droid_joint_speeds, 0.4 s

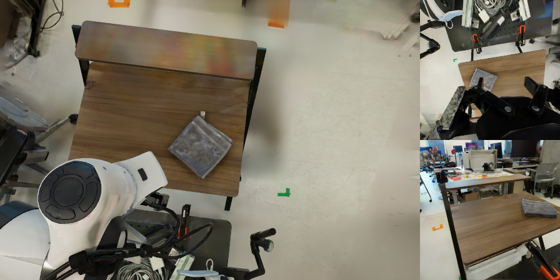R joints -4 -29 0 -145 0 117 3, 392 -26 393, 2 0 -100, 11 99 1, 87. Camera 399 -186 1072, 20 3 -98, 16 -99 0

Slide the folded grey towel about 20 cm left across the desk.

[-0.19, 0.79, -0.09, 0.30, 0.01, 0.50, 0.47, 0.00]
